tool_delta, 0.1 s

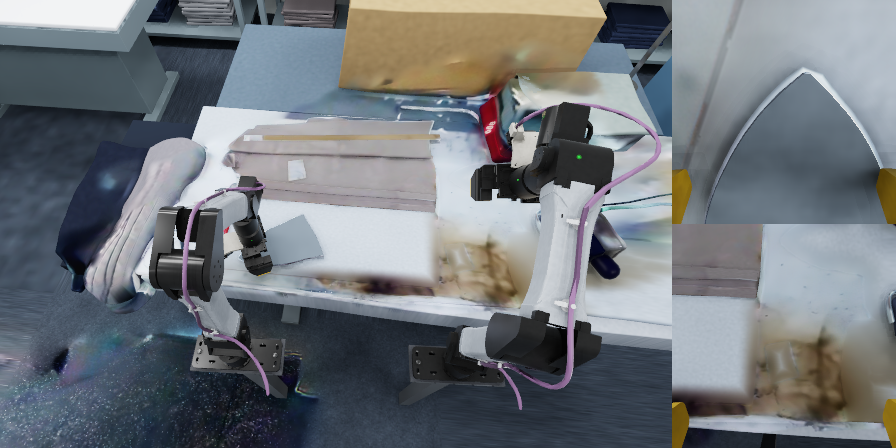R 331 610 430, 4 88 47, 100 -2 -4, 93. L -212 908 435, 0 100 -2, -34 2 94, 92. Camera 926, 0 87 50, 100 0 0

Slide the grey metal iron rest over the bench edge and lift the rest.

R500500500 L497507509498499500501
